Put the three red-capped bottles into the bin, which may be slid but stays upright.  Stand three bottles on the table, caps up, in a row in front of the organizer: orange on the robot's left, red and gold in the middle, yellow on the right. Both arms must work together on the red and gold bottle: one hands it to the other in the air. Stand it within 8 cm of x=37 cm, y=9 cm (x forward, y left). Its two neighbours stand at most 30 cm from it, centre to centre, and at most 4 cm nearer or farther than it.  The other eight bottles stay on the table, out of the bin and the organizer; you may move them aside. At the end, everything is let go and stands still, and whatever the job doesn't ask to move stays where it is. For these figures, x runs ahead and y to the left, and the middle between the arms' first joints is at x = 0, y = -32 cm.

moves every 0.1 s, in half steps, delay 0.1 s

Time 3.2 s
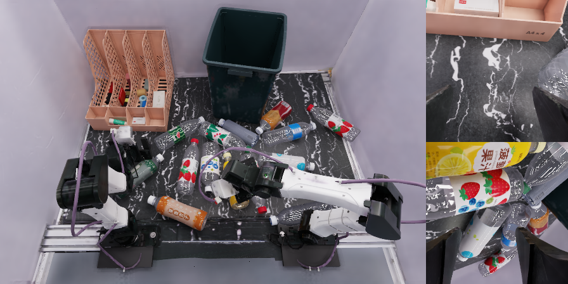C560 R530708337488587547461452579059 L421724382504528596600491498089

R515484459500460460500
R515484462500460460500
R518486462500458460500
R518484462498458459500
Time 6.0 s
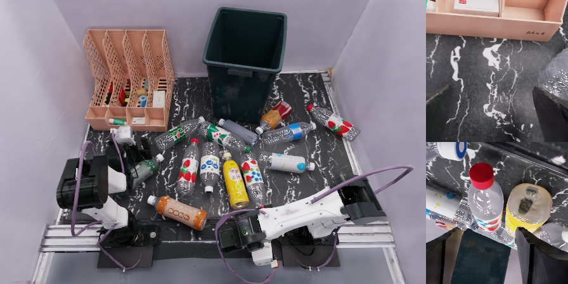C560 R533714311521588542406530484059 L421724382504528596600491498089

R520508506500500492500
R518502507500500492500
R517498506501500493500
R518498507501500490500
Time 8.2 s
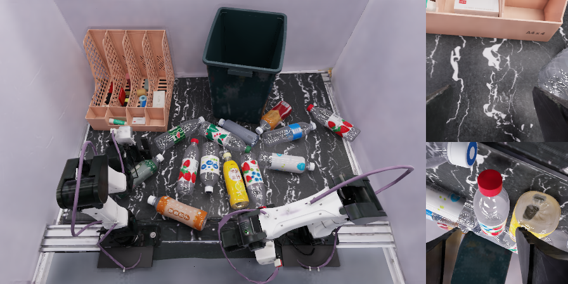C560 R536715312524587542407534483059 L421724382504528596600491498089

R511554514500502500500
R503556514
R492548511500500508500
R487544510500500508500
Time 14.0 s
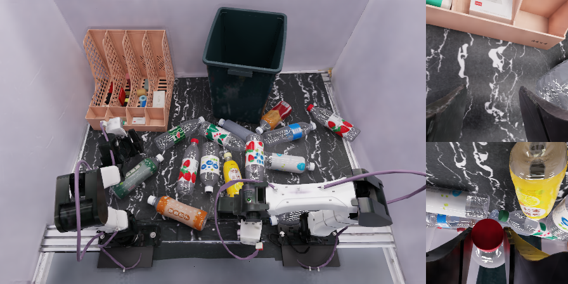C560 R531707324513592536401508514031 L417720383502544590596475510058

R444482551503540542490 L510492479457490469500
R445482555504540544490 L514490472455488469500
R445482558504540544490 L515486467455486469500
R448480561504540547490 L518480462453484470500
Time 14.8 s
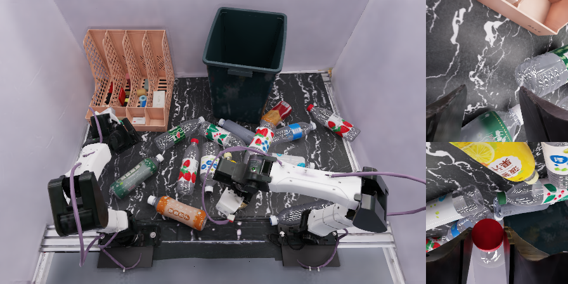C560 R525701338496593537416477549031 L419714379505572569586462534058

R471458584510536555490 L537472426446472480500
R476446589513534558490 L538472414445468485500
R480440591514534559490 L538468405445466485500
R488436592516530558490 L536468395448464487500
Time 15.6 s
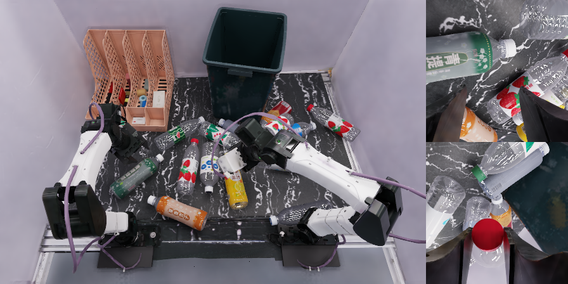C560 R531692358477586546453449572031 L429705359502594533568474569058

R502436575520516545490 L524476405470468499500
R510430578523516545490 L525478398469468500500
R510426578523516545490 L522482395469466500500
R512426576524514544490 L521486394467466502500
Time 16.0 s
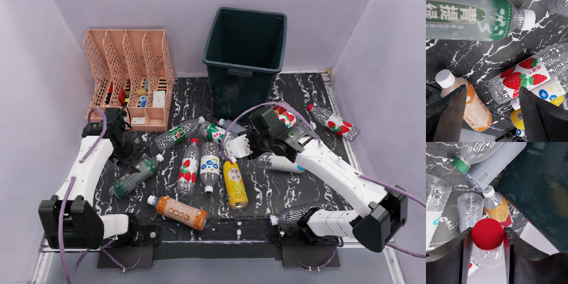C560 R537688366470580551470441575031 L434702347500597523558482579058

R519420578527514544490 L518496394467468502500
R521412578530514544490 L514506395466468503500
R524408575531514542490 L510514400467470504500
R527400572534512542490 L505522412470474504500
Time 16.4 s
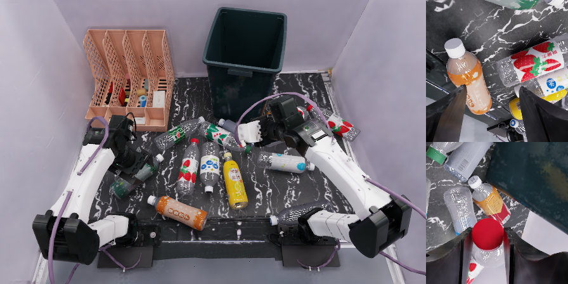C560 R544683373465573558488435575031 L438701336499599513548489587058

R529396571534512542490 L503528424475478506500
R533394569535512541490 L501534434477480506500
R534388568537512539490 L497536446480486506500
R536384564540510537490 L493536459483490506500
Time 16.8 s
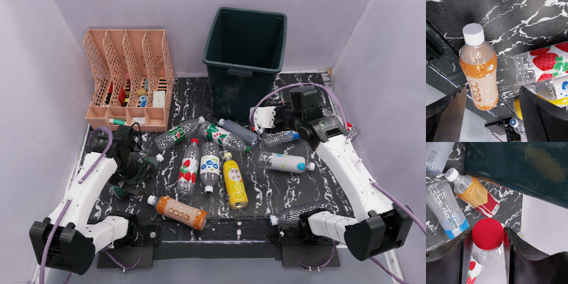C560 R551676379462565566503430571031 L439705329498600506542495591058

R537380562541510535490 L491534469486492506500
R521396549537504528490 L493526479490494504500
R516390549538504527490 L494522486494496503500
R513384552540502525490 L494522489
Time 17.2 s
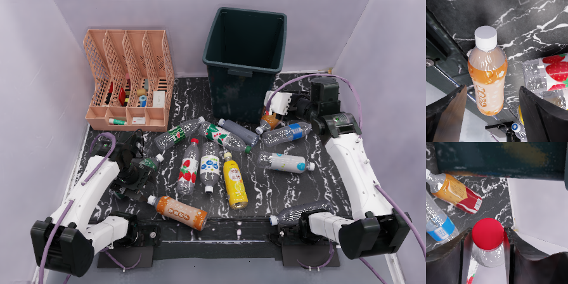C560 R558667385461555574518426564031 L439709326497600502539500592058

R521370558543506528490 L494524489
R517388554538504524490 L494520489
R507390555537502523490 L494512489
R499392555535502521490 L496506487
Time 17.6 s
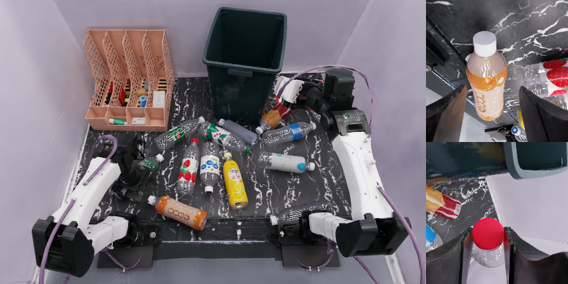C560 R561655389459542581529422555031 L439712326497600502539499592058

R499378561537504523490 L494504486494498503500
R502392552535504518490 L494504483494498503500
R496388550535502518490 L494504483494498503500
R486388548534502520490 L494502486494498503500
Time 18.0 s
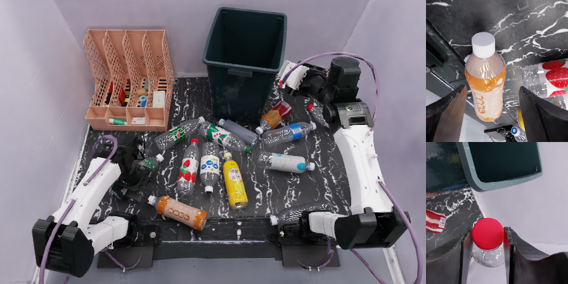C560 R560645394458532585536420548031 L439712326497600503539499592058

R479376552535502521490 L496502490
R482394544533502515490 L496500493
R476394541531504517490 L497500494
R472392540531504517490
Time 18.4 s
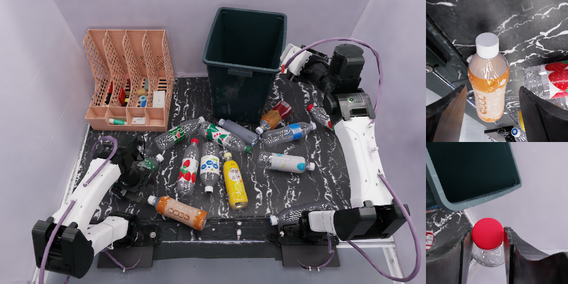C560 R557633399456522587543420542031 L438712325496600501538500592058

R465380544533506518490
R475398540530506515490
R473402538528506517490
R470402538526508520490
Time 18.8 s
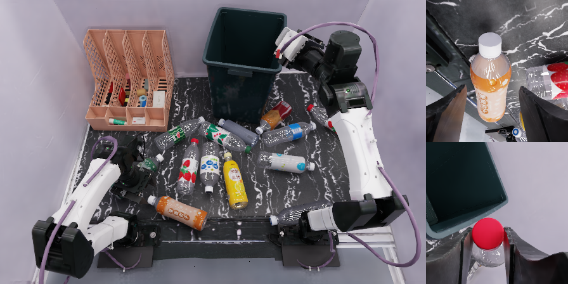C560 R552623402455515588547420538031 L438712325496600501538501592058

R458390543527508521490
R468408535524506518490
R466418537521506521490
R462426541516508524490
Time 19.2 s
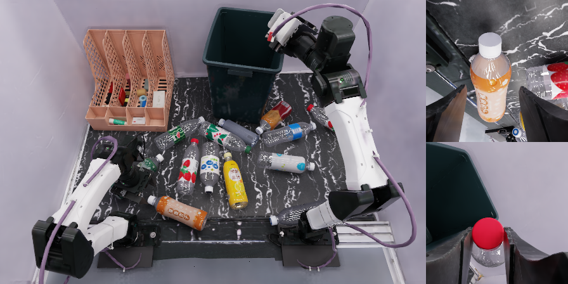C560 R544612406454507589553422533031 L438712325496600501538501592058

R449420548516508530490
R435438557510506532490
R437460564503506537490
R446474565500508537490
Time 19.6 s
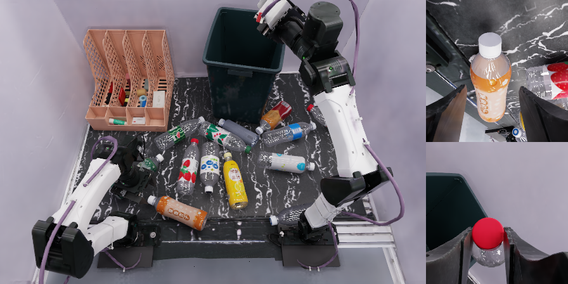C560 R533604412454499589562428532031 L438712325496600501538501592058

R456498572492512537490
R466518574486514537490
R476520567487514535490
R486536565485516533490
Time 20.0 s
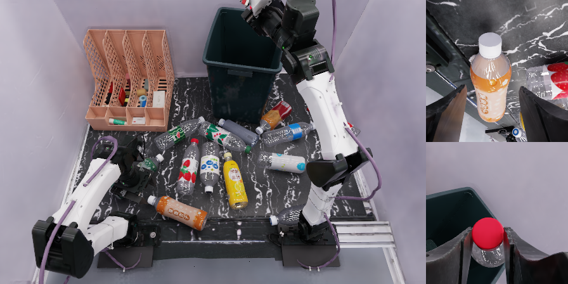C560 R525609421457502590572441536031 L438712325496600501538501592058

R492546562482516530490
R495544559483516528490
R497550559483516526490
R502558561482514524490
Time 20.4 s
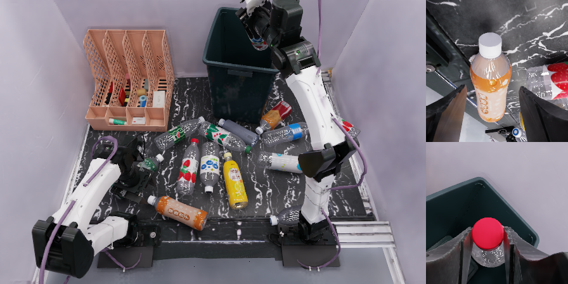C560 R523619428462511592580454538031 L438712325496600501538501592058

R503562562482516524490
R504538549490512518490
R507540549490512518490
R513542549490512518490
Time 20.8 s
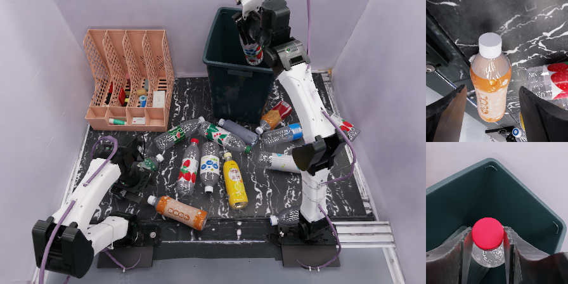C560 R522632432465522591584465541031 L438712325496600501538501592058

R517548557489514520490
R519538552493514516490
R519548555492512514490
R519554552489512514490
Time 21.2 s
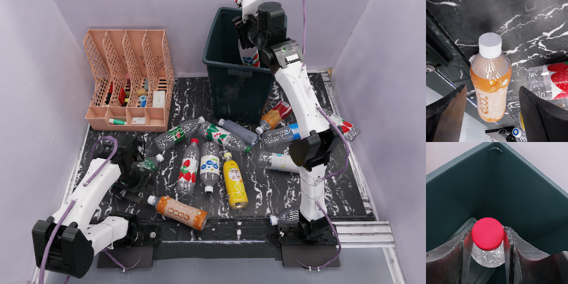C560 R522640436467529590587473541031 L438712325496600501538501592058

R520558557487512516490
R519540549493510513490
R517550548490508513490
R516558544487506513490
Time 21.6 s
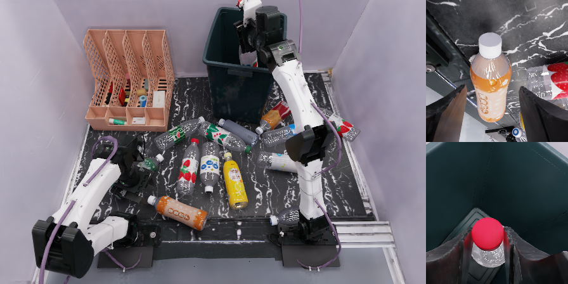C560 R525652441470540587590481539031 L438712325496600501538501592058

R514564545486506514490
R513550541493504513490
R511560534489504511490
R510566527486502511490
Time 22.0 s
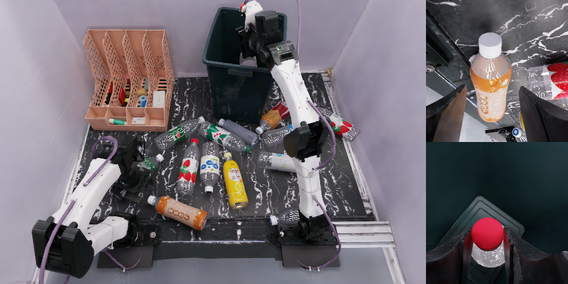C560 R526662443471548583592488539031 L438712325496600501538501592058

R507562527486502511490
R509578523480502509490
R510584518477502506490
R509566514482502504490
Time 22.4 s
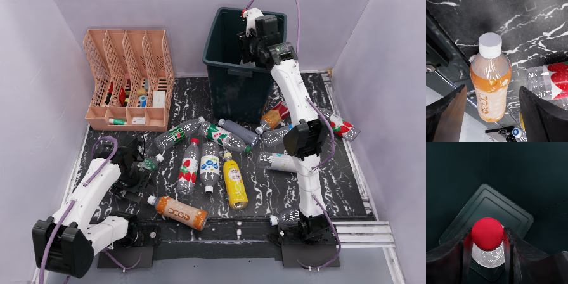C560 R527673442471558576592495539030 L438712325496600501538501592058

R509540508489500506490
R510522510494500506490
R510516510497500506490
R510518513497500506490
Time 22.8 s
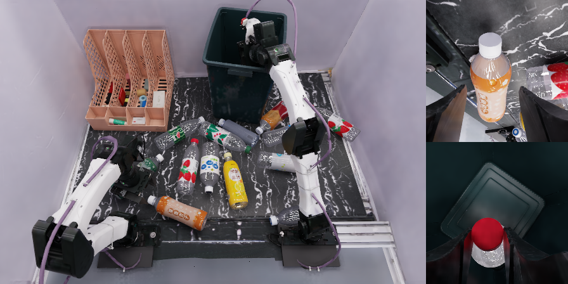C560 R527679439471564571592499539030 L438712325496600501538501592058

R510518513499500504490
R509518514499500504490
R509518514497502503490
R510516513499502504490
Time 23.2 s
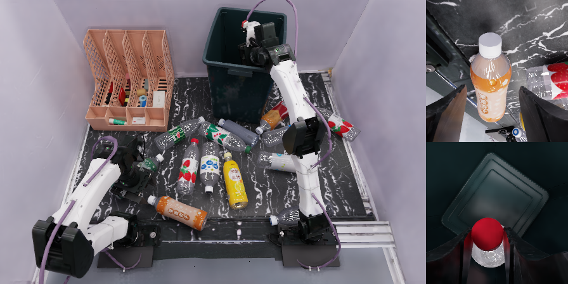C560 R528682437470568567592501540030 L438712325496600501538501592058

R509512517500502503490
R507512518
R506508520
R504510521
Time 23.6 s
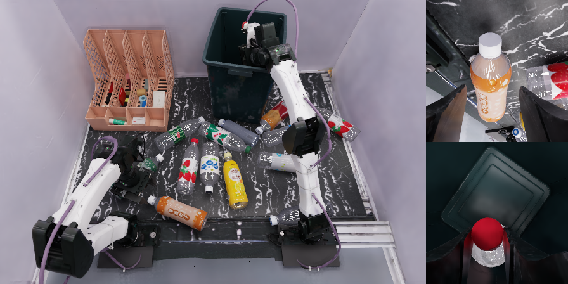C560 R529682437471570566592501540030 L438712325496600501538501592058

R504508521504500504490
R504510521504500504490
R504508521504500504490
R500508520
R497508517
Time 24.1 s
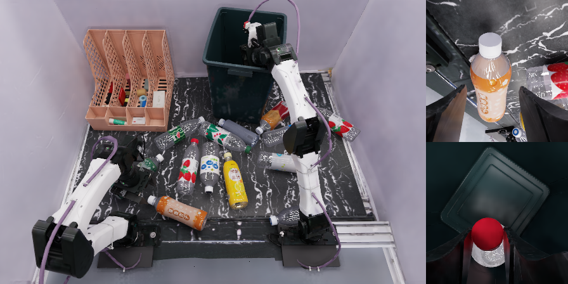C560 R530683437470569566592502539031 L438712325496600501538501592058

R496502513
R496494507
R497488506
R500488503
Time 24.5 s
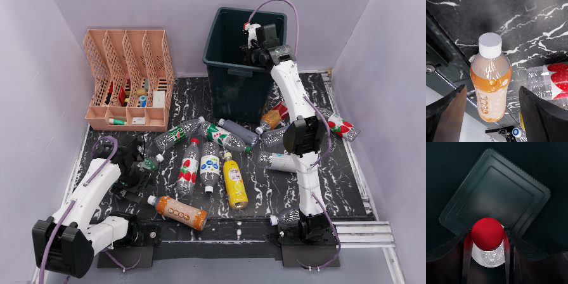C560 R529685439470569566592503539031 L438712325496600501538501592058

R500490500
R500490500
R501492499
R500492497
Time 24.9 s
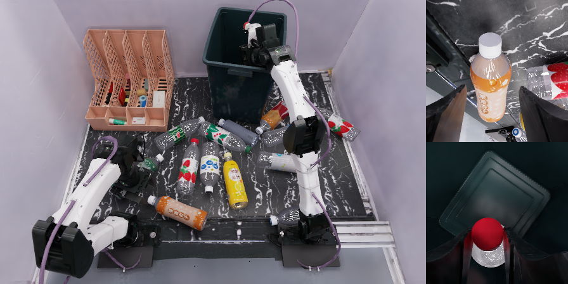C560 R529684439469568566592503539031 L438712325496600501538501592058

R500492497
R501492499
R501492499
R501492499
R500494497
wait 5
R501500496499500499524
R501500496500500500524 L501500501
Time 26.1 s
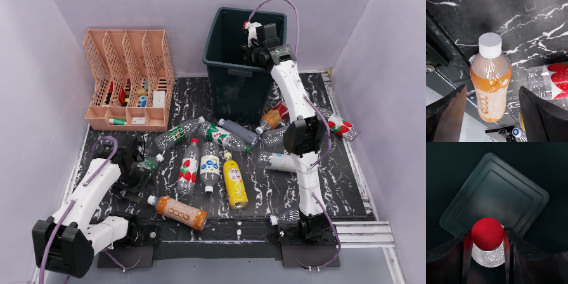C560 R529684439469568567592503539031 L438712325496600501538501592058

R501498499500500500523
hold
R493466510511502506500
R486438520523504511500
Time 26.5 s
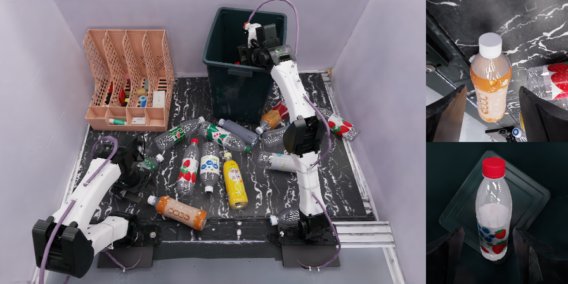C560 R529684439469569566592503539053 L438713325496600500538501592058

R483408523530506515500
R480382523538506518500
R484372516538506518500
R489358503538508518500
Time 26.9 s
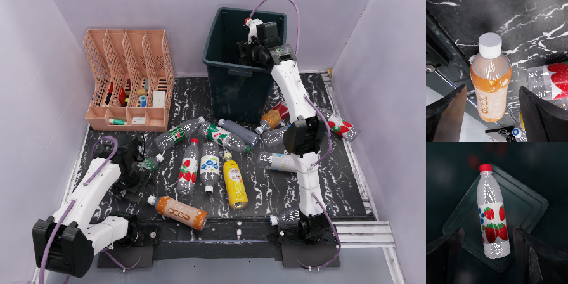C560 R528677442468560573593504538053 L438712325496600500538501592058

R490360487535508515500
R491372480530508513500
R498388467523508508500
R507402459517508506500
